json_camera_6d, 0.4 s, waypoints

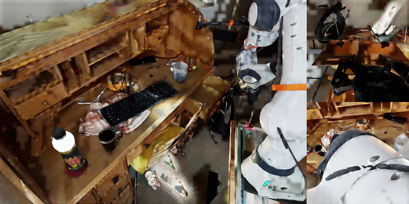R 444 -27 1189, -39 38 84, -64 55 -54, 88. Camera 750, 0 -71 -70
{"arm": {"position": [0.444, -0.027, 1.189], "rotation": [0.668, 0.744, -0.030, -0.636, 0.549, -0.542], "gripper": 0.088}}

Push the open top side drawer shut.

{"arm": {"position": [0.390, -0.062, 1.232], "rotation": [0.618, 0.785, 0.043, -0.642, 0.536, -0.547], "gripper": 0.088}}
